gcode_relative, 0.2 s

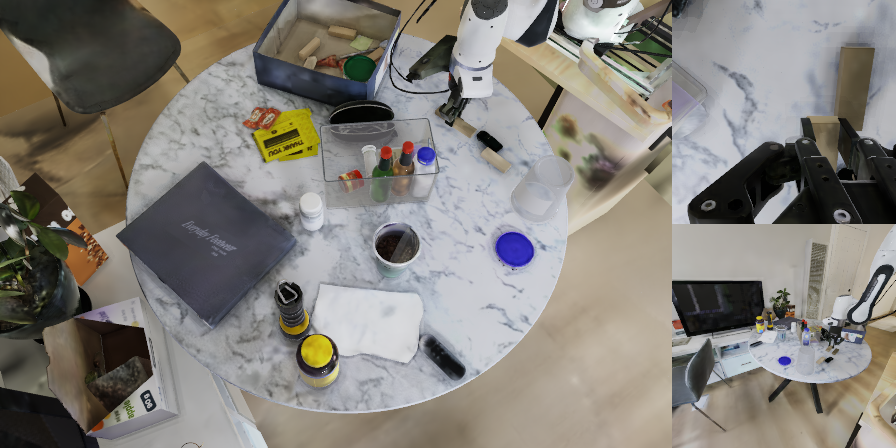R 436 -53 53, 1 0 -100, -99 -11 -1, 24. Camera 1200 360 1094, -30 -33 -89, -74 67 0

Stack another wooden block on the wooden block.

G91 G1 X-6.7 Y-21.1 Z-0.9 A0.1 B0.2 C-0.5 S0.2
